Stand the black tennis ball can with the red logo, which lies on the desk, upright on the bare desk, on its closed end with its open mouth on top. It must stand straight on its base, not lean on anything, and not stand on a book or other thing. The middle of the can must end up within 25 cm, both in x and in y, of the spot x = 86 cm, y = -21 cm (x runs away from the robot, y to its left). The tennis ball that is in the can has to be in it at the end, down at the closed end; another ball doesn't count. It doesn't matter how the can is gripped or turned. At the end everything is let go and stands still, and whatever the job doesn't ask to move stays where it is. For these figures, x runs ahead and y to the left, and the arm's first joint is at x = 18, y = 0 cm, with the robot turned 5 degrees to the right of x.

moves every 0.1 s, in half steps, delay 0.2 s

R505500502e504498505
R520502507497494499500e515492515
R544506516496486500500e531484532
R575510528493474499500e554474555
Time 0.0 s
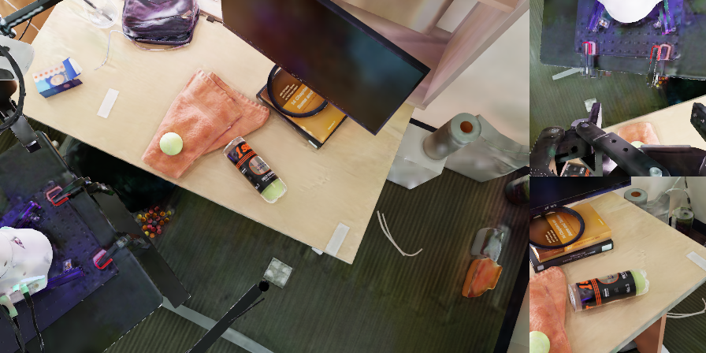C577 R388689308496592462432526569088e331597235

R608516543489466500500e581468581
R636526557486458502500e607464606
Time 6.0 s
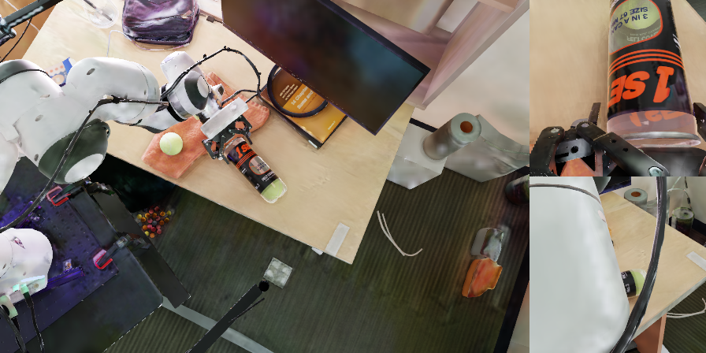C577 R486796330547571447425500433088e415654305

R500500500500500500460
R499500498500500500460
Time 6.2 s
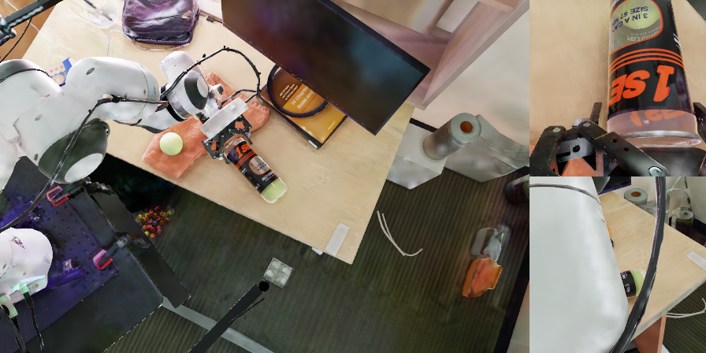C577 R486796330547571448426500433081e415654306

R499500498500500500460
R499500498500500500460
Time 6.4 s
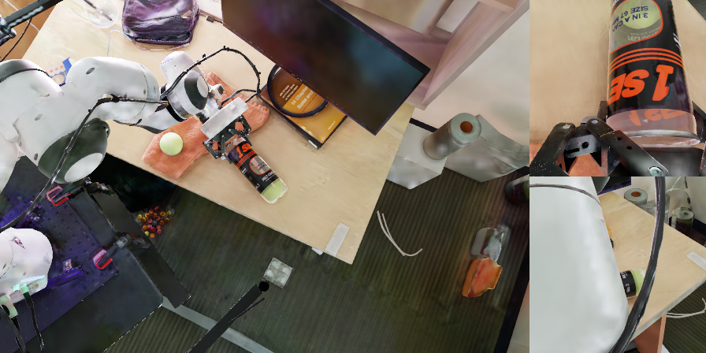C577 R486796330548571448426500433075e415654306

hold
hold
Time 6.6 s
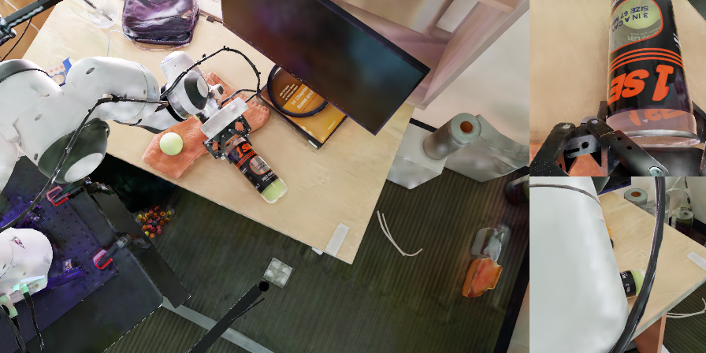C577 R486796330548571448426500433075e415654305

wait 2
R508470509510510509490
R519442518519520518490
R529416527530528524490
R535398531535532531490
R538396527538532532490
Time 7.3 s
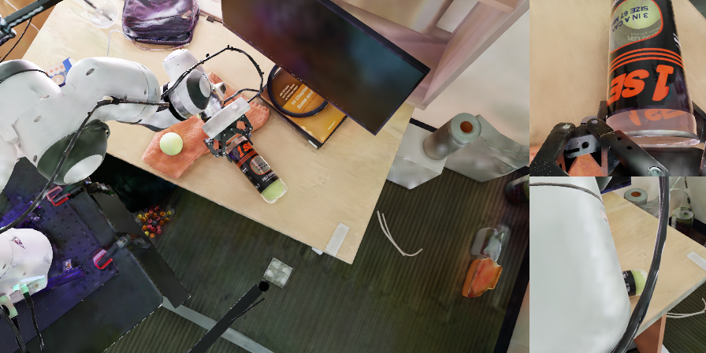C577 R487794331544574449423502437075e416653304

R532404523539532531490
R527418521541530528490
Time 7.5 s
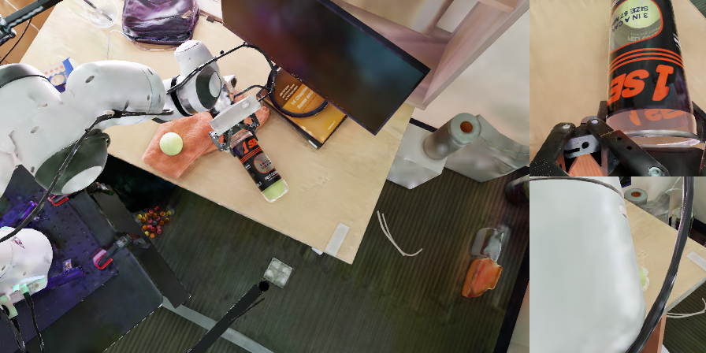C577 R491787334535581452417502444075e418649299

R522428521541530528490
R519434518542528526490
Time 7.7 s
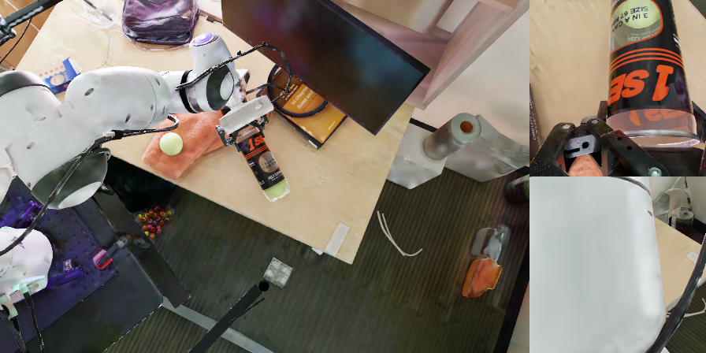C577 R494781335526587458413503451075e420645294

R518436516543528525490
R518436512544528522490
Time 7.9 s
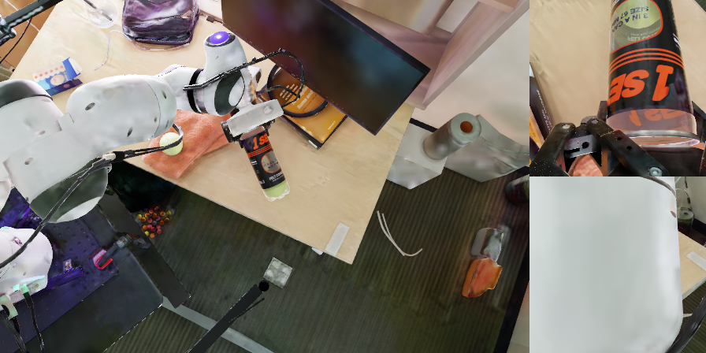C577 R497776336518592465409503459075e422642289

R517436508545528520490
R512436503545528518490
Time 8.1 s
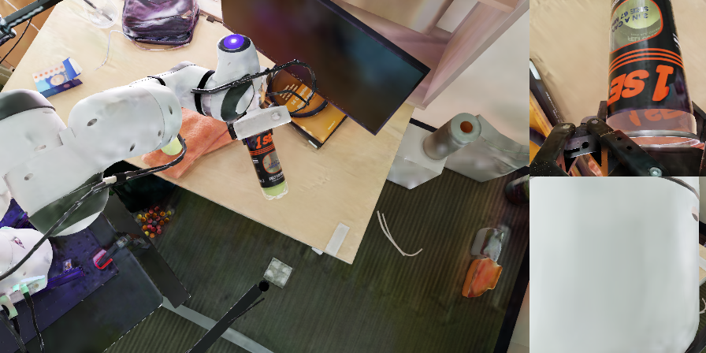C577 R499773337512596473406502467075e424641284

R506438499546528515490
R496440495545528513490
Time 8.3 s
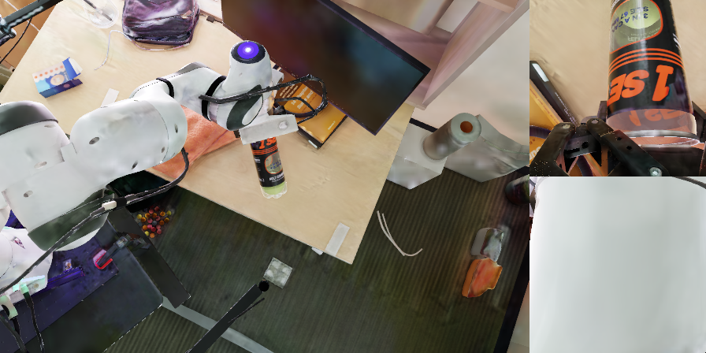C577 R502769337507598483403502475075e425640279

R489442490546526511490
R482444484547526508490
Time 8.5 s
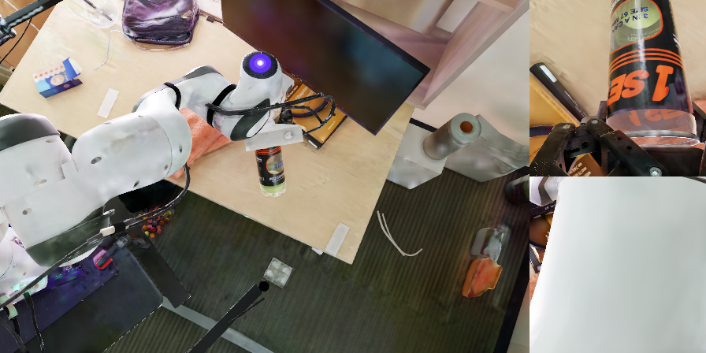C577 R504766336503600494401502484075e426638273

R476444480546526506490
R469448474545526504490
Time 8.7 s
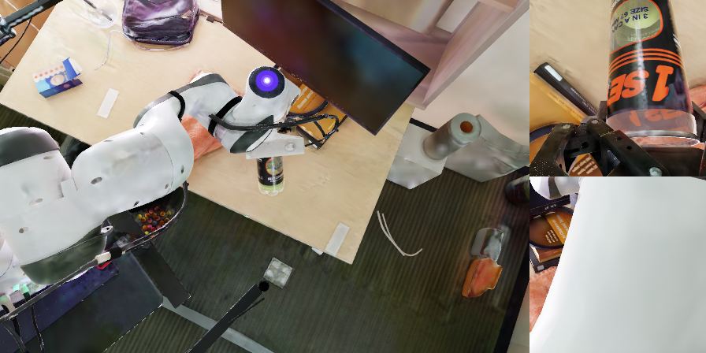C577 R506764336502600505400502492075e427636267

R464450472546526502490
R457456471546526500490
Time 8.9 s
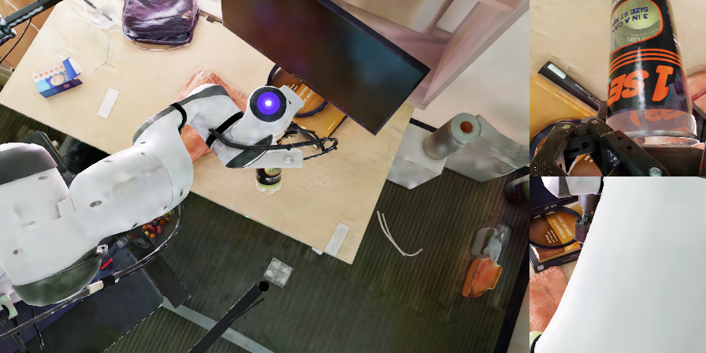C577 R506762334502599517400502501075e427634261

R452460469545526498490
R446466467543526494490
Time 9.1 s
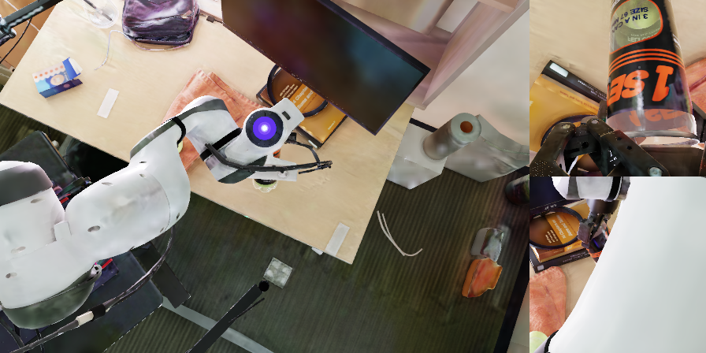C577 R505760332504596528400501509075e426633254

R442468466543526493490
R436474469544526490490
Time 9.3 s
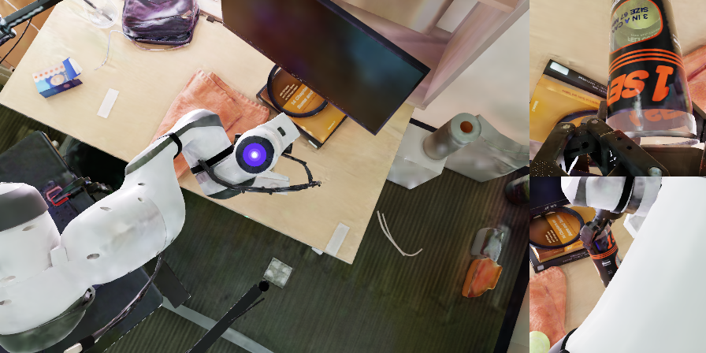C577 R503759330507592538402500518075e426632247

R437480471541526489490
R451484482531518491490
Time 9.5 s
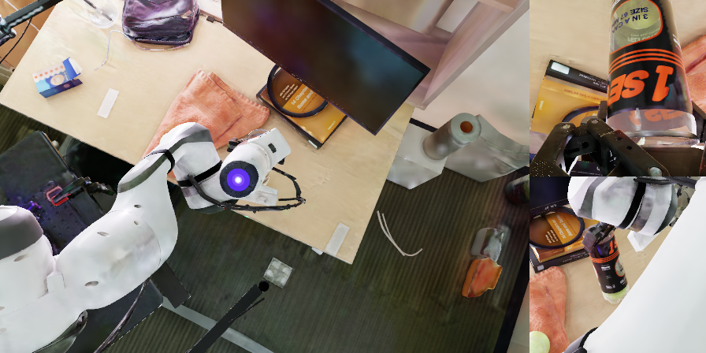C577 R500758327512588547403500526075e424631239

R458488490526514491490
R468486496524512490490
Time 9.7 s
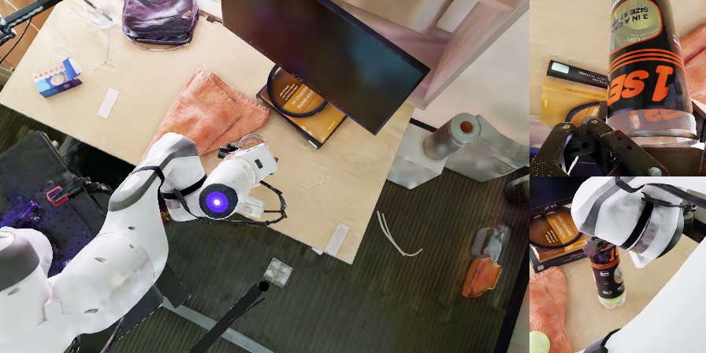C577 R496758324518582554405500533075e423632232

R471484499521510489490
R473486498518508490490
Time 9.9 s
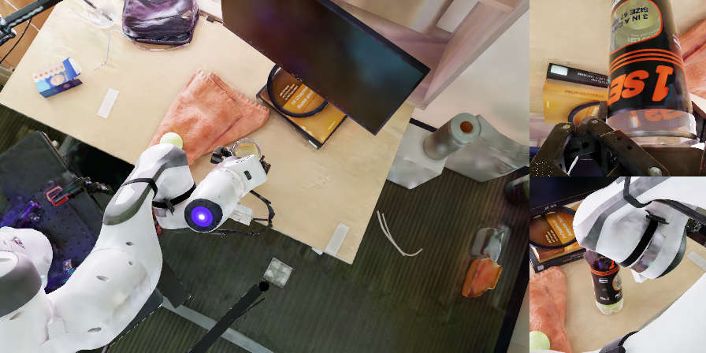C577 R493758322522579557407499537075e423635227

R478486499516506491490
R485486500512502493490
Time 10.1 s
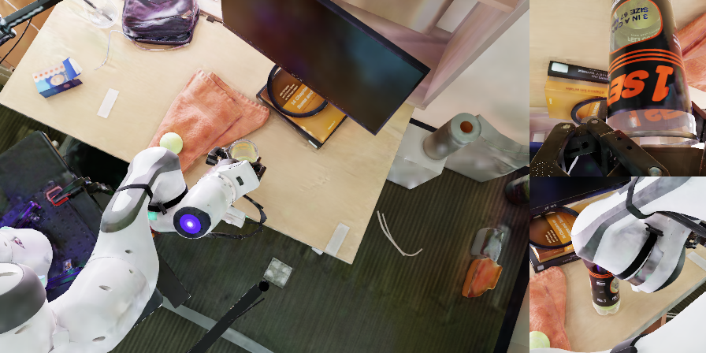C577 R491758322526575560409499541075e423637224

R489492505508498494490
R493498505505496496490
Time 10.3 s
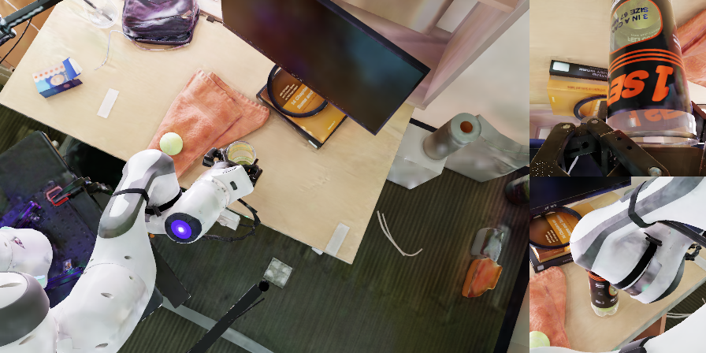C577 R489758321529573562410499544075e423639222

R496504506503496497490
R496506506501494497490
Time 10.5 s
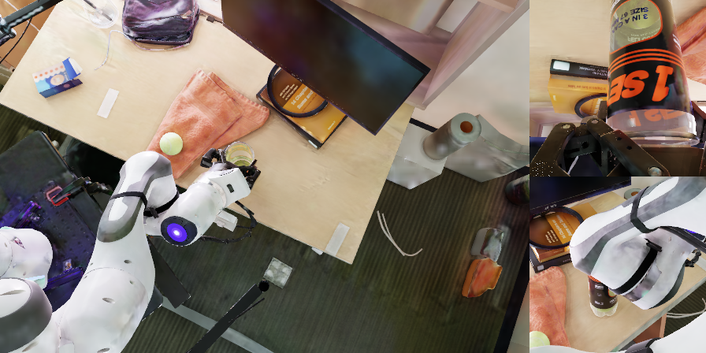C577 R489758321530572563410499545075e423640220

R496506506501494497490
R496506506501494497490
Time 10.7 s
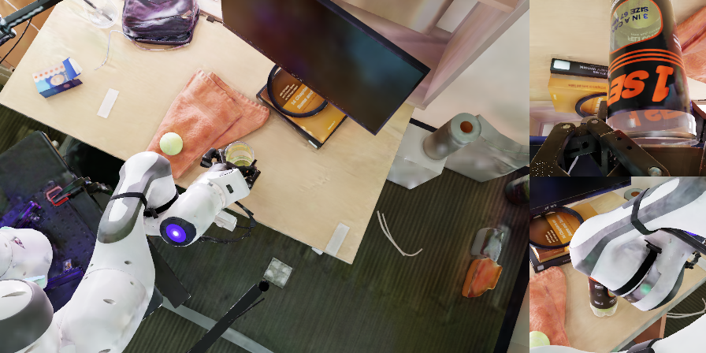C577 R489758321531571563411499545075e423641220

R495506504501494497490
R495506504499494498490
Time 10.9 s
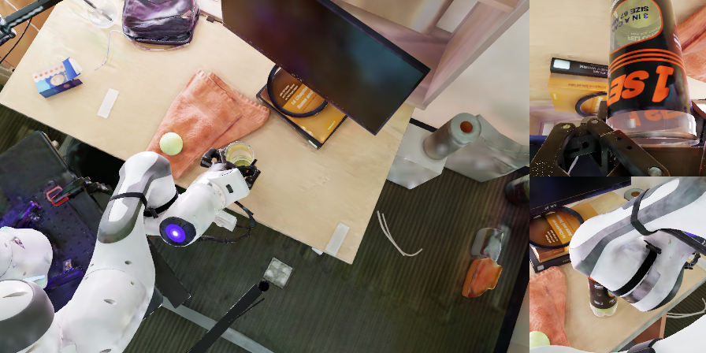C577 R489758321531571563411499545075e423641220

R495506504500494500490
R495506504500494500490
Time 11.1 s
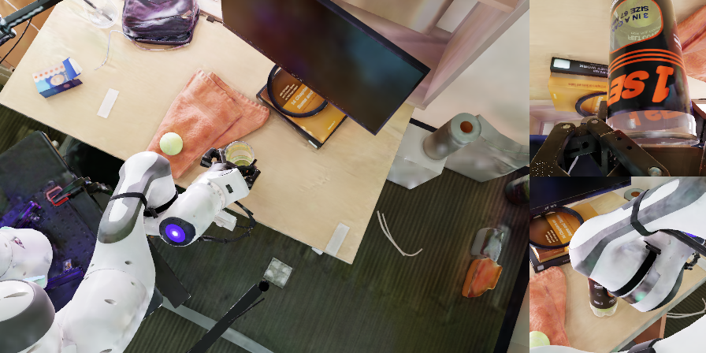C577 R489758321531571563411499545075e423641220

R495506504500494500490
R496506502
R496506502
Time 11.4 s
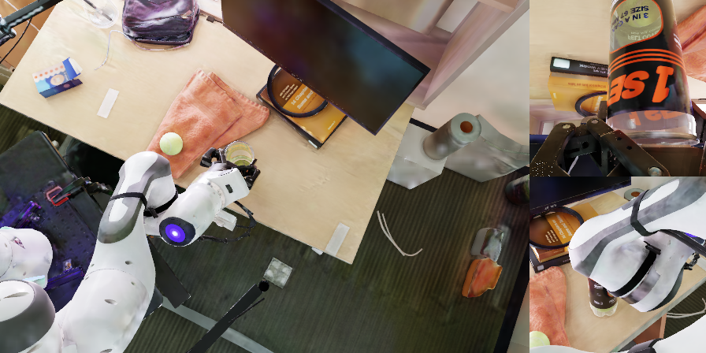C577 R489758322531571563411500545075e423641220

R496506502
R496506502
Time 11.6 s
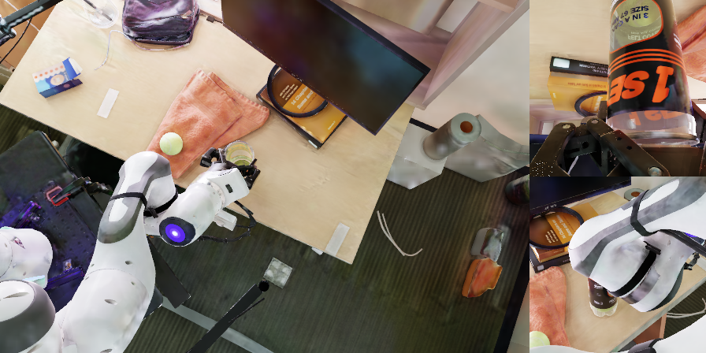C577 R489758322531571563410500545075e423641220

R496506502
R496506502
R496506502500494500514
R496506502500494500513
R496506502500494500513
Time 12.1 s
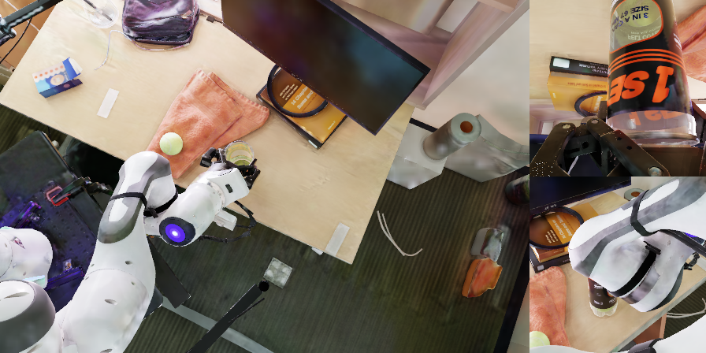C577 R489758322531571563410500545075e423642220

R498504501500496500506
hold
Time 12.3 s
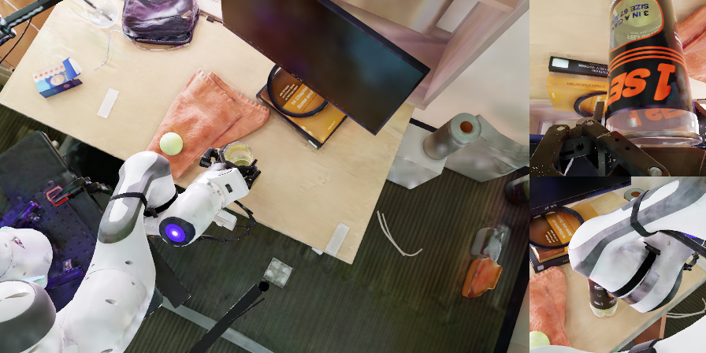C577 R488759322531571564410500544085e423642219

R507494497
R507492497
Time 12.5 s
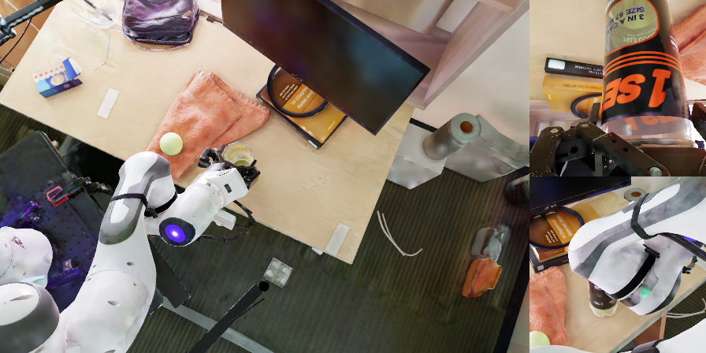C577 R488760322530570564410499543088e424643219

R504492500
R503492501
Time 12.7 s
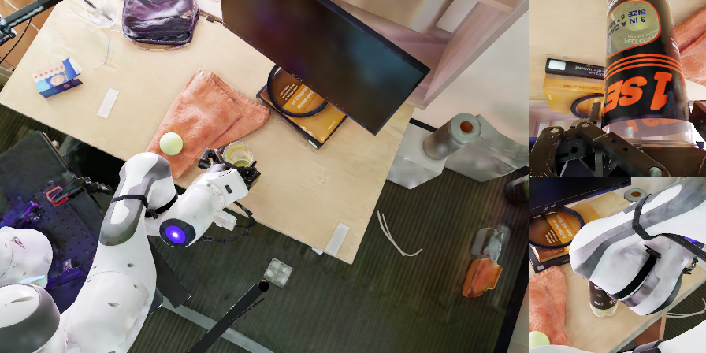C577 R488760322530570564410500543088e423643218

R499492503
R498494501
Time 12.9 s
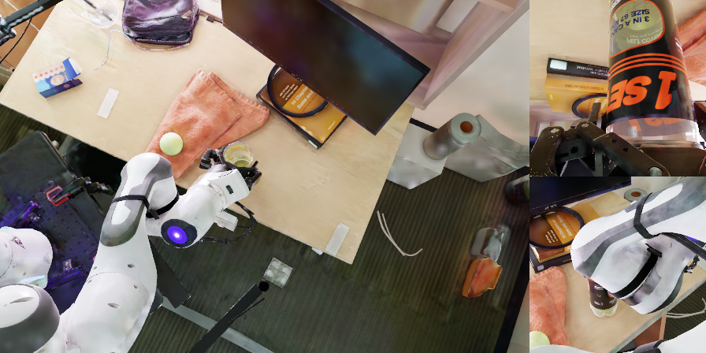C577 R488760322530570564410500543088e423643218

R485462470
R472430440
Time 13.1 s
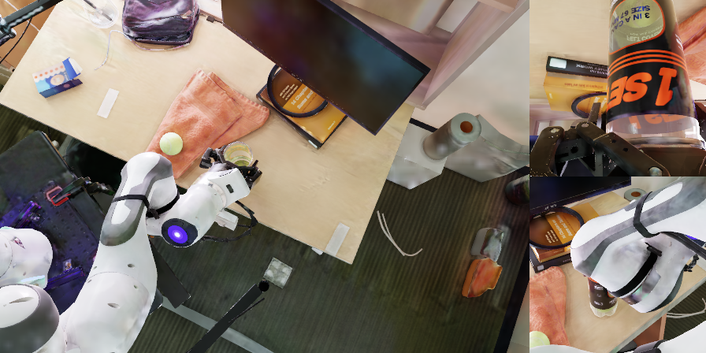C577 R489759322530570565410500543088e423643218

R460398417
R448380405
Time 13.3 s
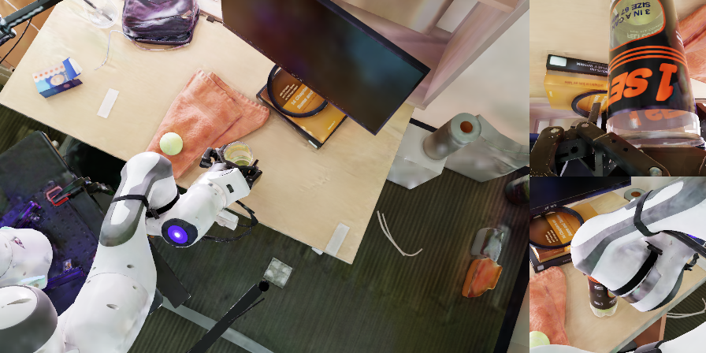C577 R489757322530570565410500543088e422642217

R450414426
R457452455493502505500
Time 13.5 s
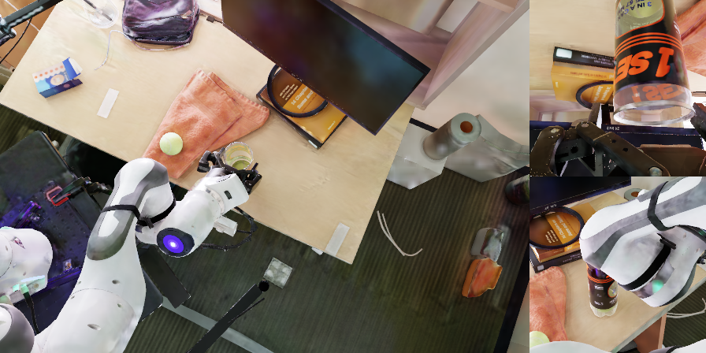C577 R488750316531569566409500542088e416638211

R467486484495502504500
R480496504
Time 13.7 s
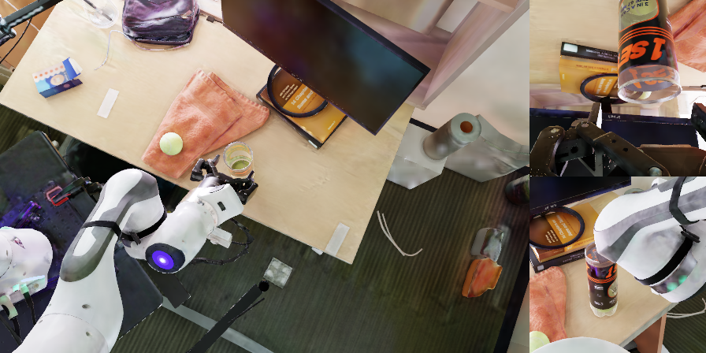C577 R486742310531569566409500542088e409632206

R491496508
R495496504
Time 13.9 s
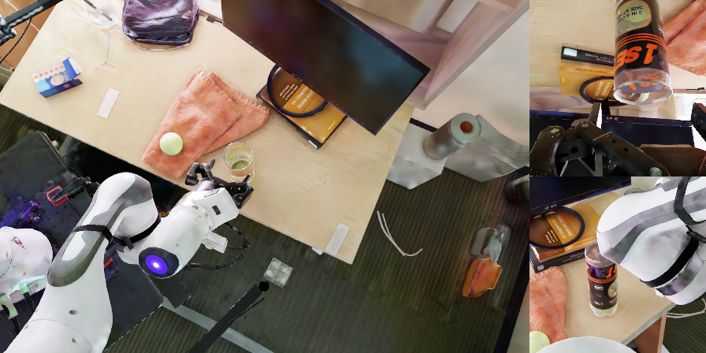C577 R483742308530570565409500542088e406630205

R499496503
hold
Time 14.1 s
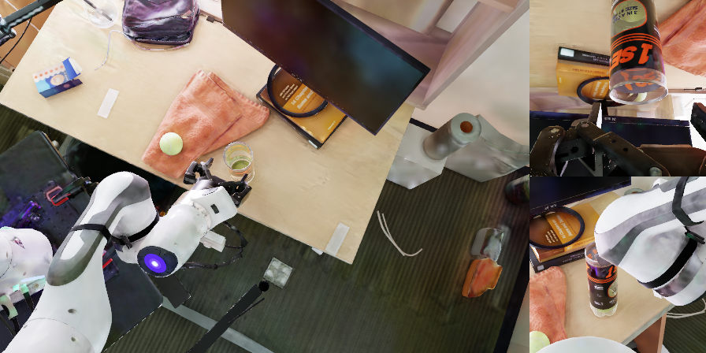C577 R482742309529570565409499542088e406630205

hold
R504498498
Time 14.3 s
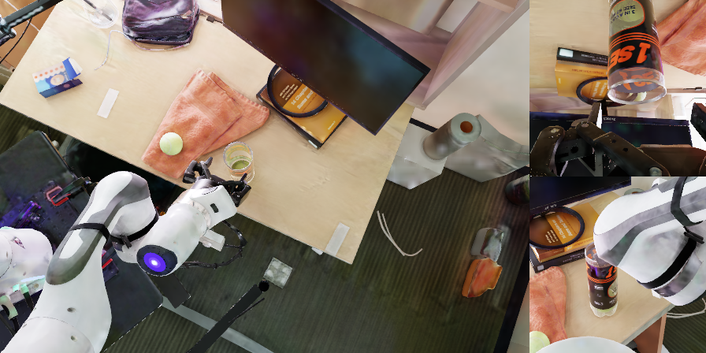C577 R482741309529570565409499542088e406629206

hold
hold
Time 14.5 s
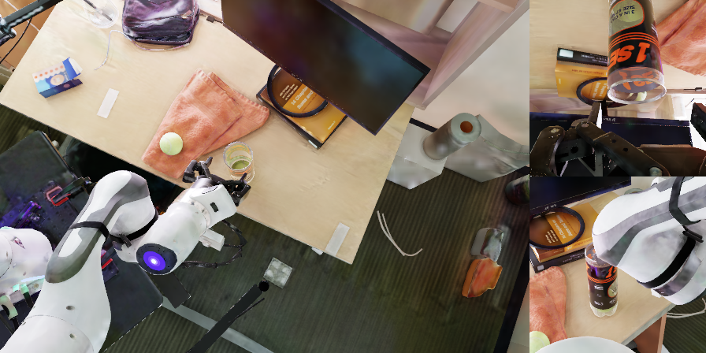C577 R482741309529571564409499542088e406629206

hold
hold
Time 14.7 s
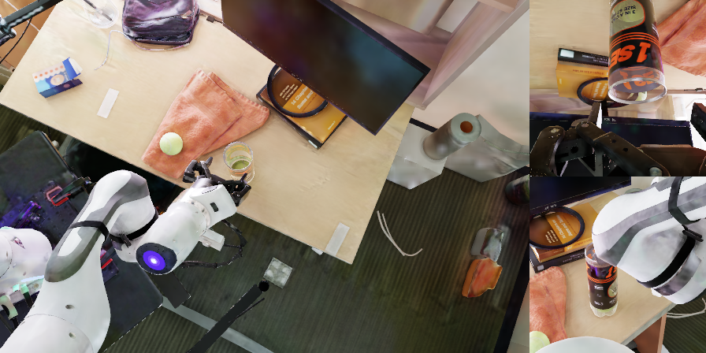C577 R482741309529571564409499542088e406628207

hold
hold
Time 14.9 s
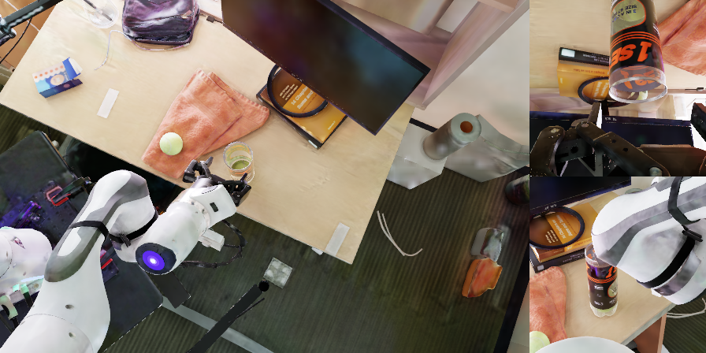C577 R482741309530571564410500543088e406628207

hold
hold
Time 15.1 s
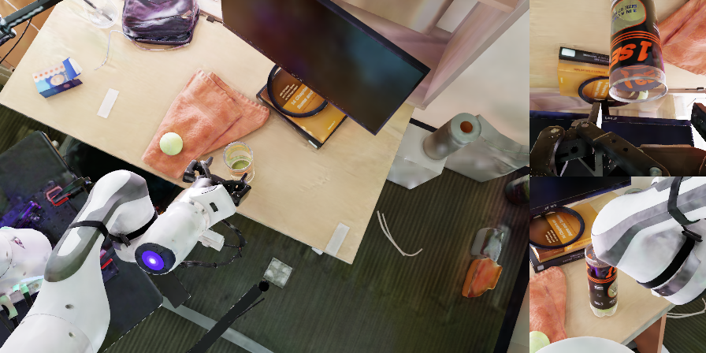C577 R482741309530571564410500543088e406628207

hold
hold
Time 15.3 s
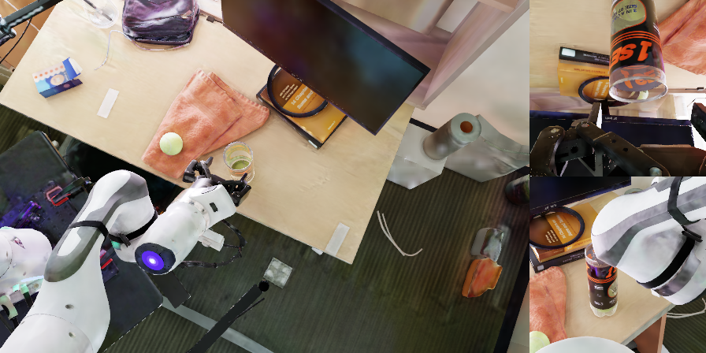C577 R482741309530571564410500543088e406628207

hold
hold
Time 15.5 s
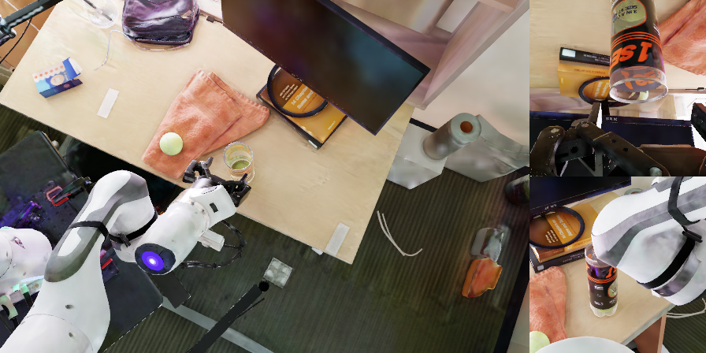C577 R482741309530571564410500543088e406628207

hold
hold
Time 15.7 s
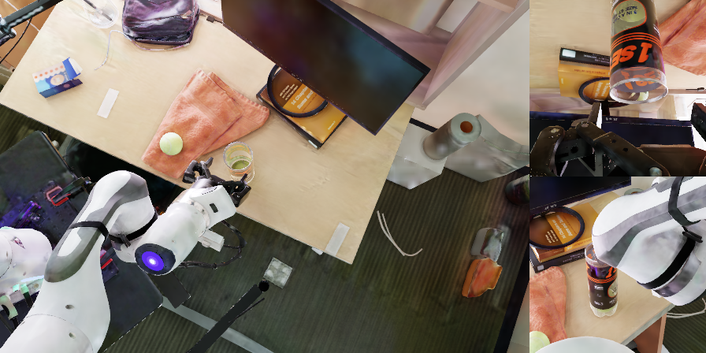C577 R482741309530571564410500543088e406628207

hold
hold
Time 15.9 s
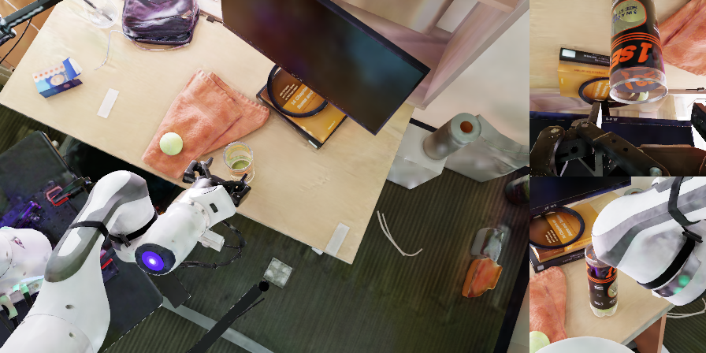C577 R482741309530571564410500543088e406628207

hold
hold
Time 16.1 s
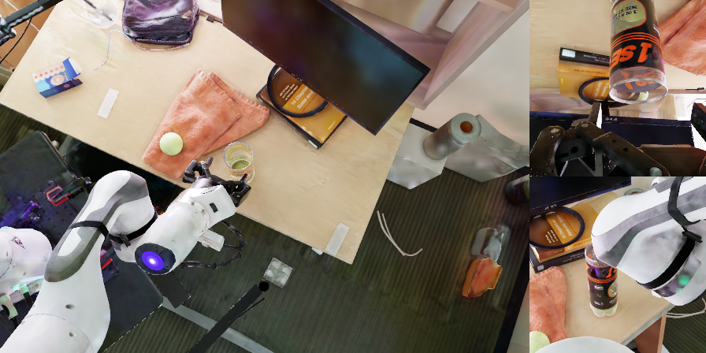C577 R482741309530571564410500543088e406628207

done
